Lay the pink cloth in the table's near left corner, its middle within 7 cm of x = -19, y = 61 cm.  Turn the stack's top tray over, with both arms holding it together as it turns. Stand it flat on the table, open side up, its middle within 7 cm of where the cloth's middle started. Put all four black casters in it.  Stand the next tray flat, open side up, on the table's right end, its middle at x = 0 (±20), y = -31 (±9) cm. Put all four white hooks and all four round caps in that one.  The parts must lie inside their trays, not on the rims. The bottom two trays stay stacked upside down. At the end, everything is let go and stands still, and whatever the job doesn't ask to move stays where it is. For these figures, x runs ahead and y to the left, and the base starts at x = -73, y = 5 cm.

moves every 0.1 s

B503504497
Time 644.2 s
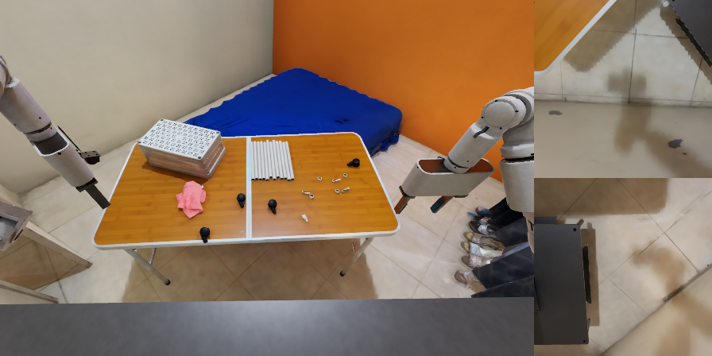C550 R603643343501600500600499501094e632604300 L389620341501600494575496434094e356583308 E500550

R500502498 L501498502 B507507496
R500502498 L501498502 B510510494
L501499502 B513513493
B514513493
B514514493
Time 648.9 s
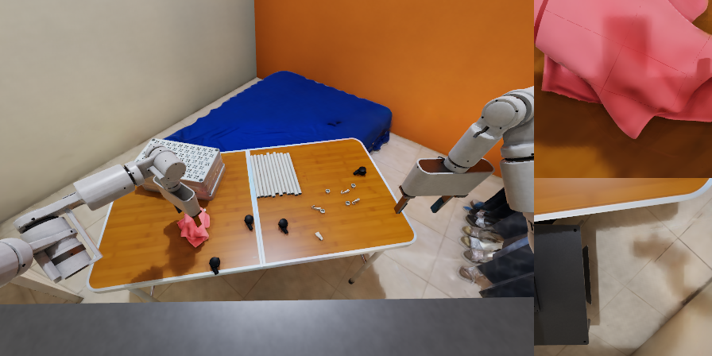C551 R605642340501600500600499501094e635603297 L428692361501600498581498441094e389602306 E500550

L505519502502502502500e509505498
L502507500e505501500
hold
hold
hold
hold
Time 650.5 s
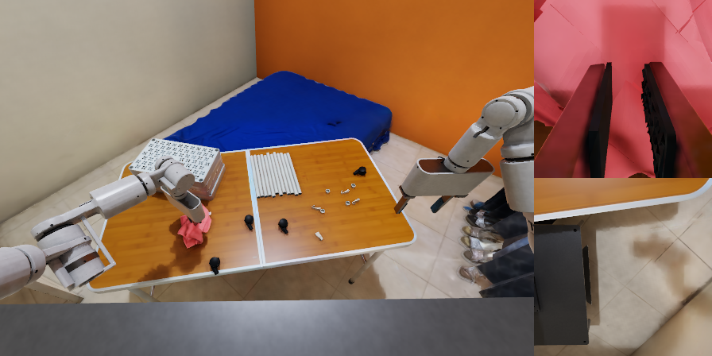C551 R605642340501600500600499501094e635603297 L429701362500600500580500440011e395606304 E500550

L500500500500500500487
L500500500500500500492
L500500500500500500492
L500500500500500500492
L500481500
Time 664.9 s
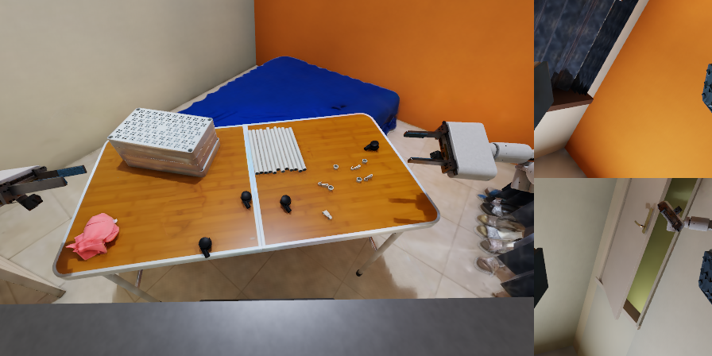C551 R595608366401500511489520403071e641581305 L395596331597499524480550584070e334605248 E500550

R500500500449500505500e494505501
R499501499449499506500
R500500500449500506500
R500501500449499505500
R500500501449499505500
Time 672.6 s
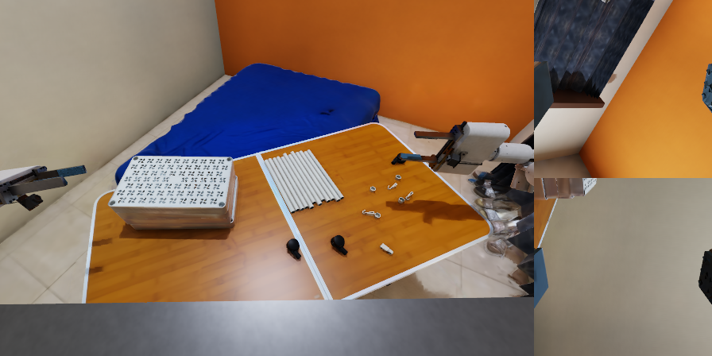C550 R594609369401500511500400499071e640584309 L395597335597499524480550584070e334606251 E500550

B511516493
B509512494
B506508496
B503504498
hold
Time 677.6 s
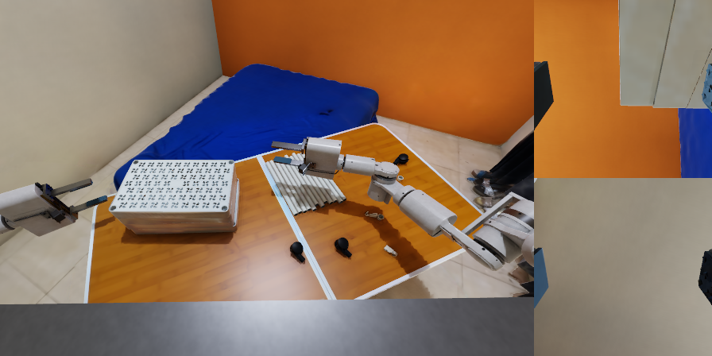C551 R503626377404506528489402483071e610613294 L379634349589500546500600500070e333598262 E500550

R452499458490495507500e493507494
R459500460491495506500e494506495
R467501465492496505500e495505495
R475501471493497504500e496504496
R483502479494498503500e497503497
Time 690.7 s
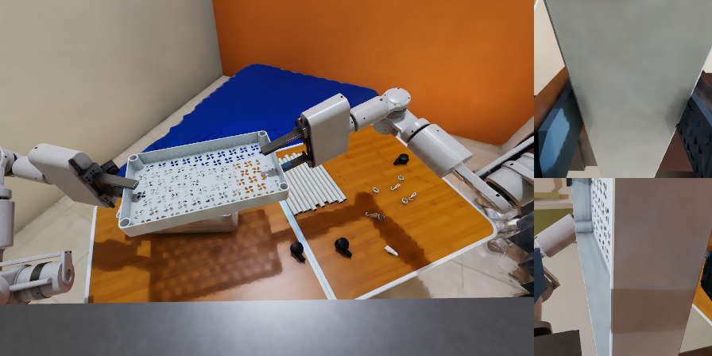C551 R500596338411529465528596510073e608586312 L434598321597501476501400501034e370620279 E500550

R503504502509504483500
R503503503509503483500
R503502503508503483500
R501501501505501490500
R501501501505501491500
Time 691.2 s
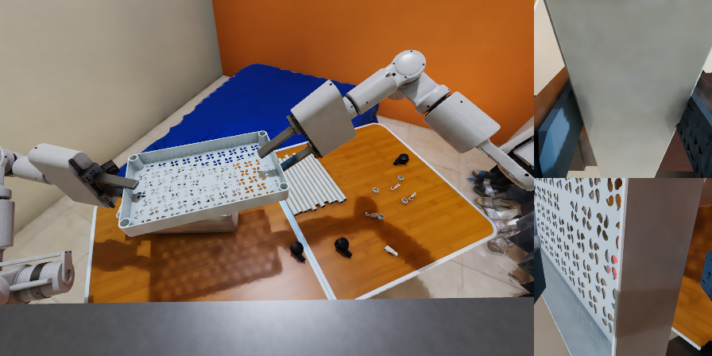C551 R502597339421556475553583519073e611573315 L434598321597501476501400501034e370620279 E500550

R502503502507503486500
R501501501506502490500
R501501501505501489500
R502503502507503484500
R502501502509503483500
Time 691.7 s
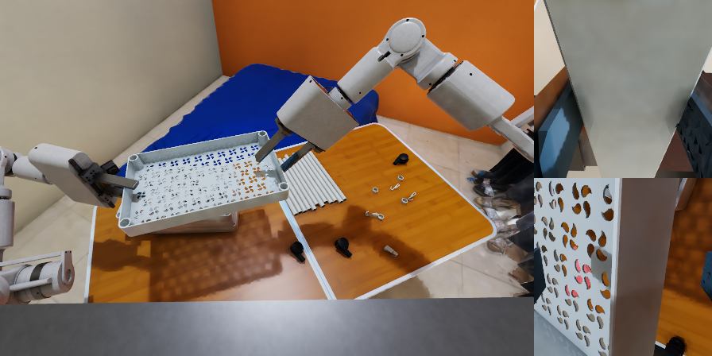C551 R502598340436576487572565524073e607560317 L434598321597501476501400501034e370620279 E500550

R502502501508502483500
R502502501508502483460
R502501502509503483460
R502500502509503482467
R501501501508503482480
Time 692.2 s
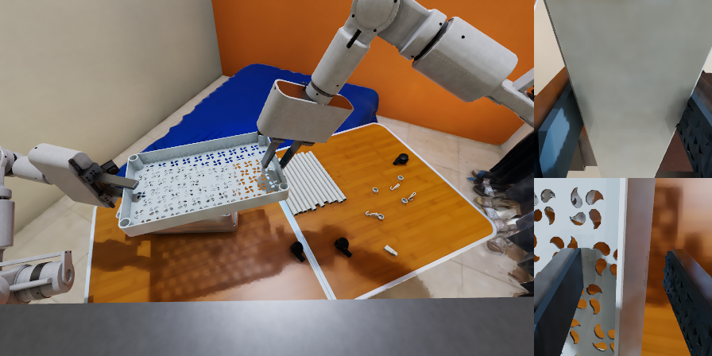C551 R503599340464593502590534527036e593543316 L434598321597501476501400501034e370620279 E500550

R501501500508503483493
R502501501508502483500
R501500501508502482500
R500500500508503482500
R500500499505502490468
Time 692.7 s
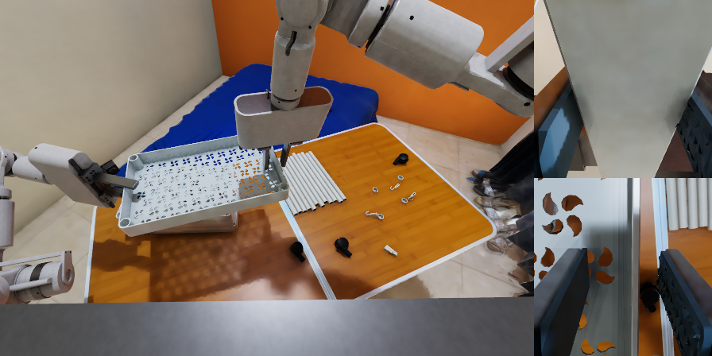C551 R504600341494598516597502525026e573533311 L434598321597501476501400501034e370620279 E500550

R499500499501500498468
R500500500500500500479
R501501500500500500492
hold
hold
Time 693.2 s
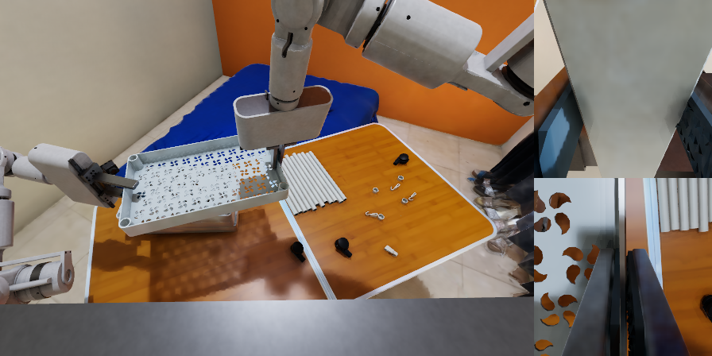C551 R505600341496598517597500525002e572532310 L434598321597501477501400501034e370620279 E500550

hold
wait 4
L500500500500500500540
L500500500500500500540
L500500500500500500540
L500500500500500500532
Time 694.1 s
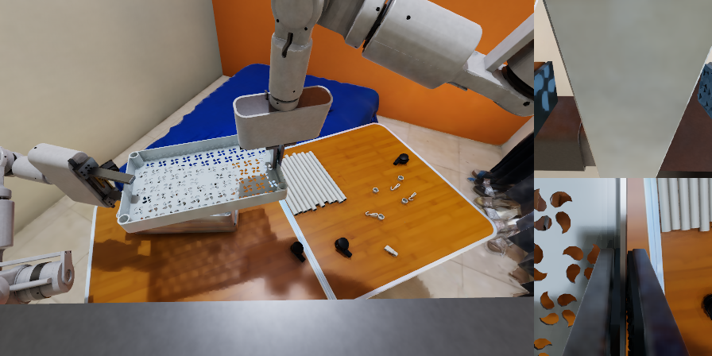C551 R505600341496598517597500524002e572532310 L434598321597501476501400500073e370620279 E500550

L500501500500500500519
L500501500500500500506
hold
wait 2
L494500499500500500509
L488500498500500500509
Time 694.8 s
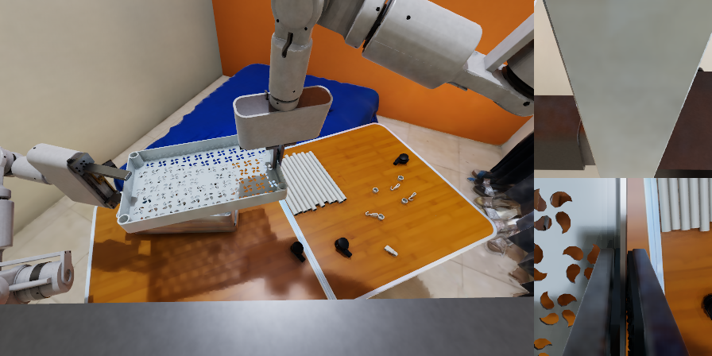C551 R505600341496598517597500524002e572532310 L433598321597501476501400500092e369620279 E500550

L486500497
L486500496
L486501496
L487501497
L491500498
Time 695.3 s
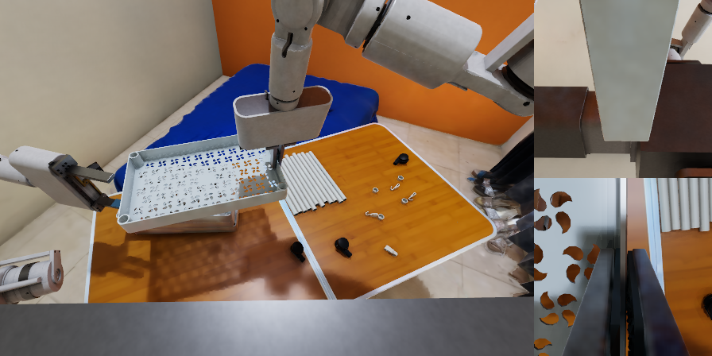C551 R505600341496598517597500524002e572532310 L426598319597501476501400500093e365618278 E500550

L482481496
L469463493
L479475495
L495494498
hold
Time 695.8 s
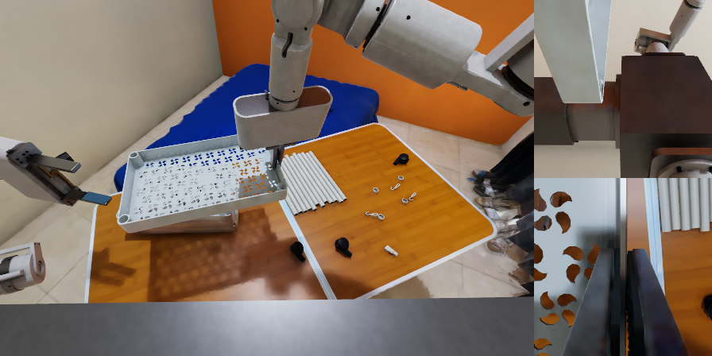C551 R505600341496598517597500524002e572532310 L418588317597500477500400500093e359614278 E500550

hold
hold
R499503499e500501500
R497513494502500500499e502504502
R496526486504499500499e504508504
R497537477504498499499e506511505
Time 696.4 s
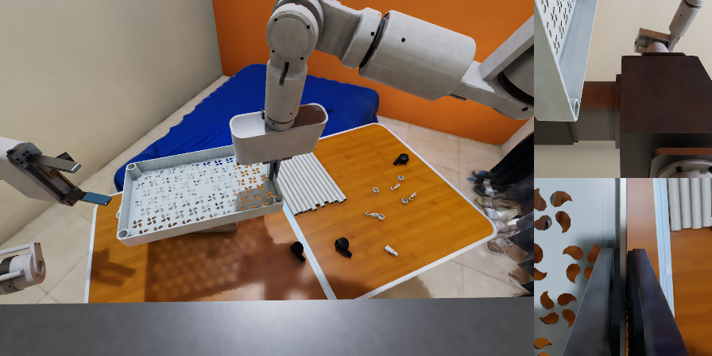C551 R503607337495598521597499525002e573535311 L418588317597500477500400500093e359614278 E500550

R500544468502497500499e507512505
R505549459500496500499e509513506
R510549454498497500499e508513505
R513544453497497500499e507511504
R514534460496497500499e506509503
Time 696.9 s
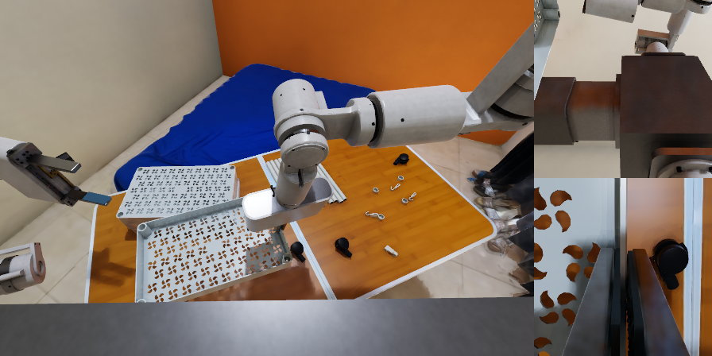C551 R508632314495598518595500530002e577540313 L418588317597500477500400500093e359614278 E500550

R511520474497498500499e504505502
R505508490e501502501
R501502499
hold
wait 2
R500506500
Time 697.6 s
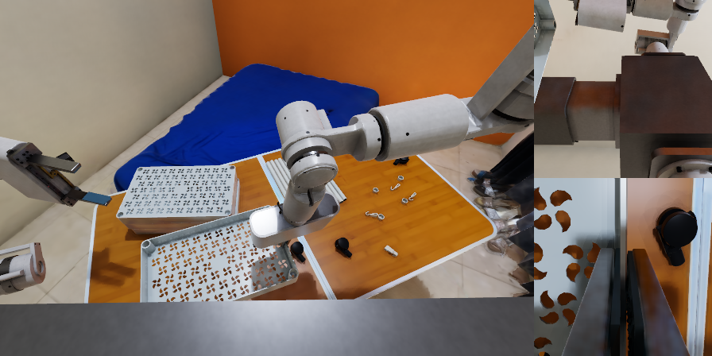C551 R510636310494599516595500531002e578542314 L418588317597500477500400500093e359614278 E500550

R500512500
R500514500
R499514500
R499515500
R500514500e499518502
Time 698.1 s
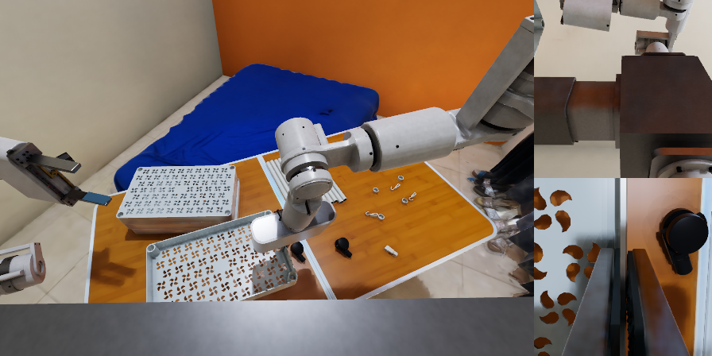C551 R510643310494598516595500531002e577546315 L418588317597500477500400500093e359614278 E500550

R500513500e500520502
R500514499
R500515500
R500514500
R500514500
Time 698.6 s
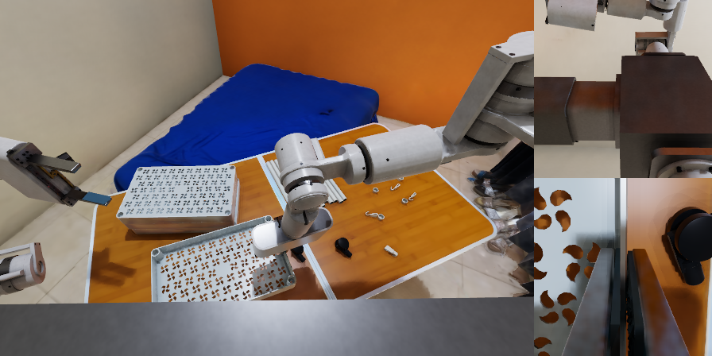C551 R510650310494599516595500531002e577554315 L418588317597500477500400500093e359614278 E500550

R500514500e500519500
R500514500e500521500
R500514499
R500514500
R500514500
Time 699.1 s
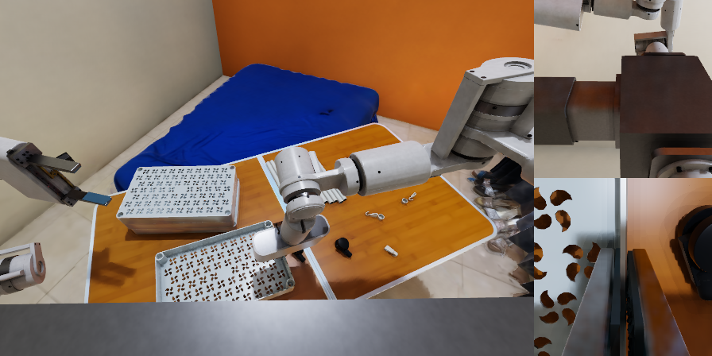C551 R510657310494598516595500531002e577561315 L418588317597500477500400500093e359614278 E500550

R500515500
R500514500e500520498
R500513500e501521498
R500514500
R500509499
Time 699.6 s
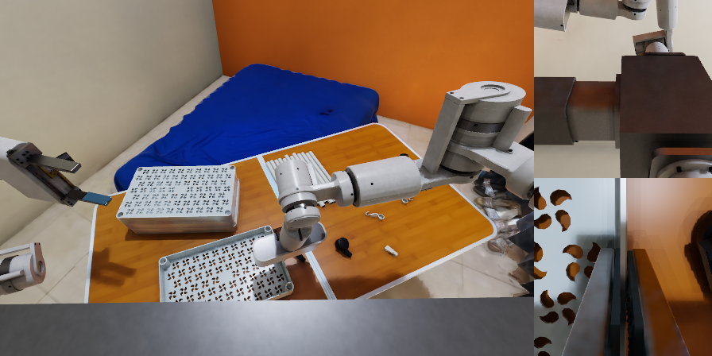C551 R510664310494599516595500531002e578569314 L418588317597500477500400500093e359614278 E500550

R500503499501500499521
R500500500501500499521
R500500500500499500513e502505500
Re503506500
hold
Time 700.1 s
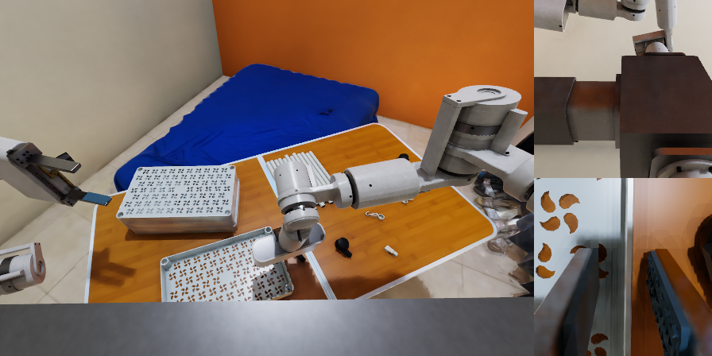C551 R509664310494598517595500531022e577569314 L418588317597500477500400500093e359614278 E500550

hold
hold
R500486500
R500472500
R500458501500500500540
R500449501500500500540
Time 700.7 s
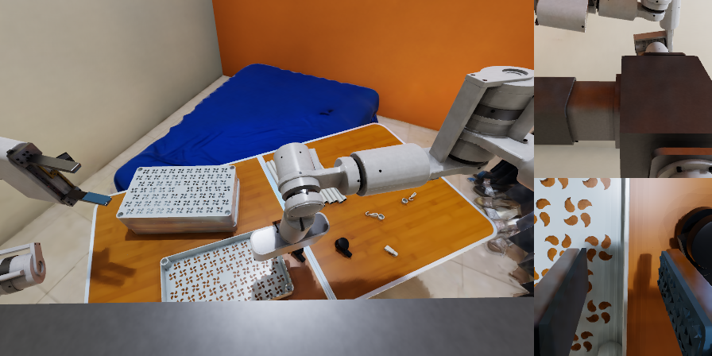C551 R509651310495598517595500531039e578562315 L418588317597500477500400500093e359614278 E500550

R500446501500500500531
R500446501500500500518e502474500
R500469501500500500505e501488500
R500493500
hold
